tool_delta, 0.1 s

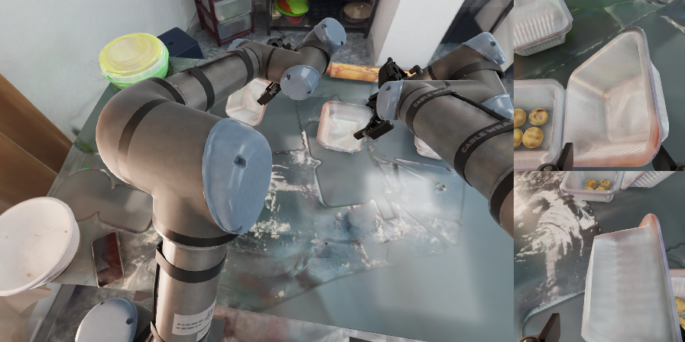R 241 607 492, -61 79 7, 27 13 96, 88. L -11 633 657, -50 82 27, 53 4 85, 73. Camera 781, -6 86 50, 100 6 0

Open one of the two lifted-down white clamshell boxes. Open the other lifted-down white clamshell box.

R490483505495496480490 L492510521502504521501
